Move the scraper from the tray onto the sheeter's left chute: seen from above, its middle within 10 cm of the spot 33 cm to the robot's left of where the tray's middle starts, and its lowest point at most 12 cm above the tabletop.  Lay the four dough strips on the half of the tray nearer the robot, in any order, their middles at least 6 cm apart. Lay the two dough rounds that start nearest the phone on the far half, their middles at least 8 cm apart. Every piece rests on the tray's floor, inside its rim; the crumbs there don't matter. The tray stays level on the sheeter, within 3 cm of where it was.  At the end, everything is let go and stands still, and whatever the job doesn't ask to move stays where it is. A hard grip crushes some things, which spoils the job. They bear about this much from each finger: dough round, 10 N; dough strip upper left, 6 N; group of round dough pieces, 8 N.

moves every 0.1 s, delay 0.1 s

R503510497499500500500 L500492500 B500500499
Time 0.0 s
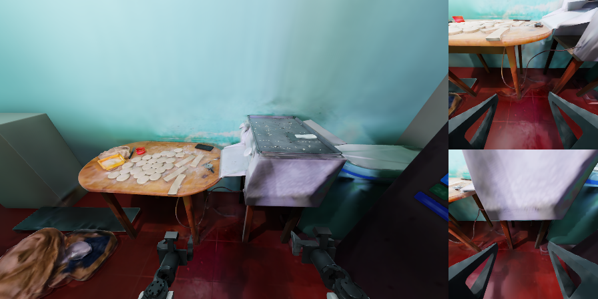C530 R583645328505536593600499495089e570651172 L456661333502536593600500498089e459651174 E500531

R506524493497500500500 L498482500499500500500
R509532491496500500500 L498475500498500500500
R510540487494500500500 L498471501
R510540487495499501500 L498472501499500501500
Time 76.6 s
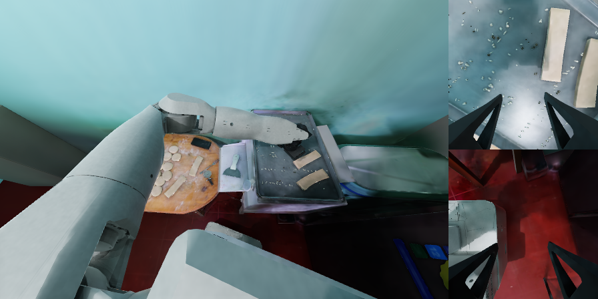C559 R598793189512594533594500466089e554643149 L579653340528594519554501416074e457581328 E518558

L460500505499495500500
L461501505499495500500
L460501505500494500500
L460501505500494500500
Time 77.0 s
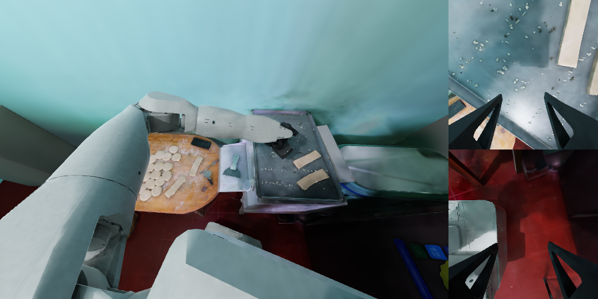C559 R598793189512594533594500466089e554643149 L566653342528594521559501419074e445580328 E518558

L460501504499495500500
L460501505499494500500
L459500505500494501500
L460501504500494501500
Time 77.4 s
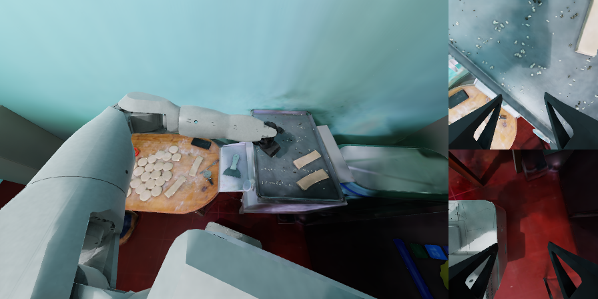C559 R598793189512594533594500466089e554643149 L550653344526594523565501424074e430579326 E518558

L460501503499494500500
L460501504499494500500e464502486
L459502504500493500500e464503485
L459505503500493500500
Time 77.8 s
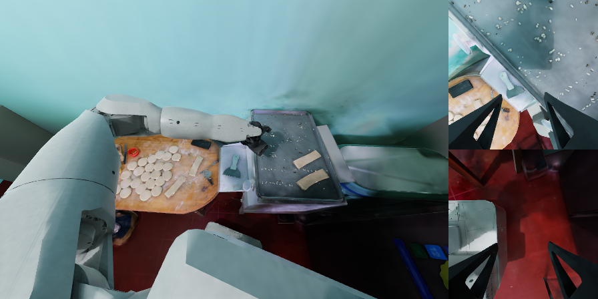C559 R598793189512594533594500466089e554643149 L536653346524594525571500430074e417579322 E518558

L460506502499494501500
L460505505500494501500
L461507504500494500500
L461509503499494500500
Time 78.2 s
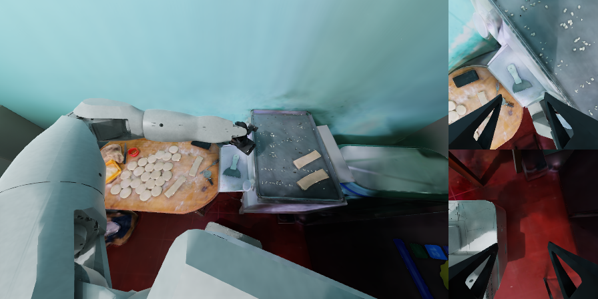C559 R598793189512594533594500466089e554643149 L523655347522594527576501435074e407578317 E518558

L461512503499494500500e471505479
L462512504500494500500e472506478
L461518500499494501500
L462520498498494501500
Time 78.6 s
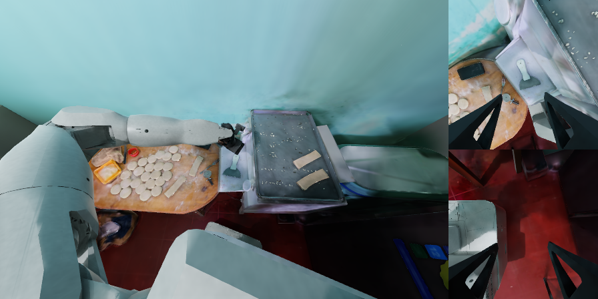C559 R598793189512594533594500466089e554643149 L507660349520594528581500442074e395579310 E518558

L465517502500494500500
L465518503500494500500
L465521503500494501500e482505480
L466523502499494501500e483507480
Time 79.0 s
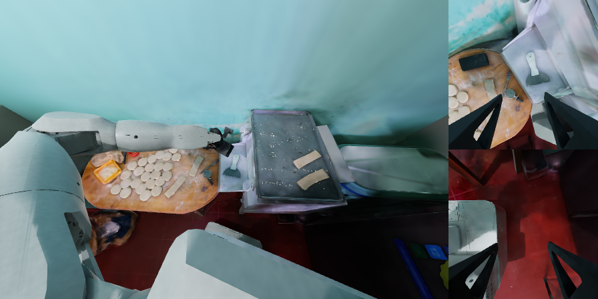C559 R598793189512594533594500466089e554643149 L496666350518594530585500447074e388579304 E518558

L466526500499494500500
L465527499499494501500
L465524502499494501500
L467523504500494500500
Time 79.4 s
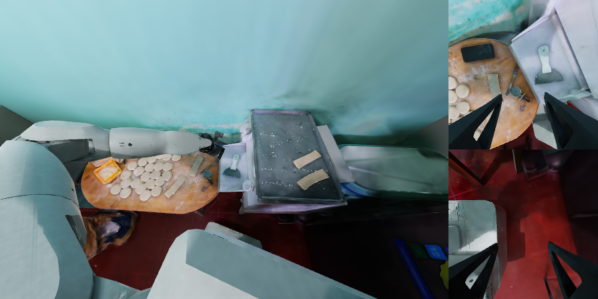C559 R598793189512594533594500466089e554643149 L483676351516594530589500454074e382581298 E518558

L467522504500495500500
L466524502500495501500e489504485
L466523502499495501500e490505485
L466526500499495501500
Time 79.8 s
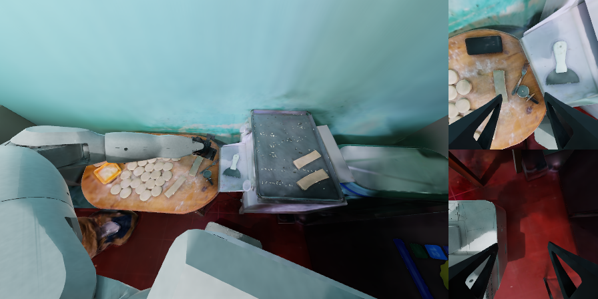C559 R598793189512594533594500466089e554643149 L472684354515594532592499460074e378582294 E518558

L465527499499495501500
L467523502500495501500
L468522502500496501500
L468523502500496500500
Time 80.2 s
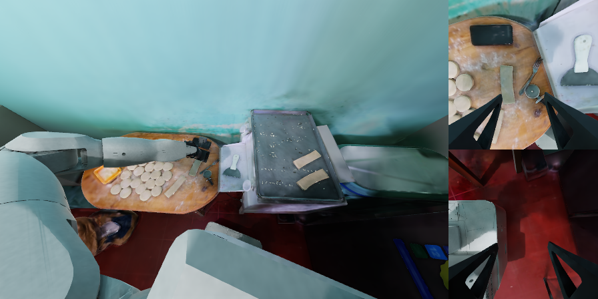C559 R598793189512594533594500466089e554643149 L461693355513594532594500465074e376583290 E518558

L468525502500496500500
L468526502500496501500
L473528501499497501500
L480527501e502512494
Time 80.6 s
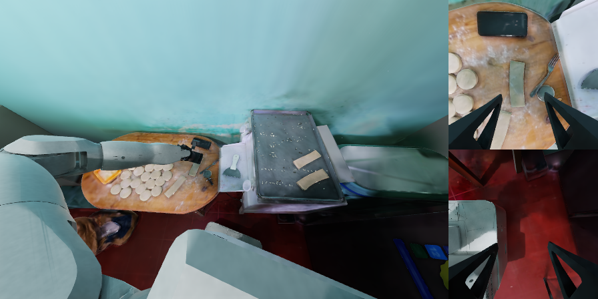C559 R598793189512594533594500466089e554643149 L448704356511594533595500470074e375585288 E518558

L488520500e503512495
L495520495
L498520494
L499516499
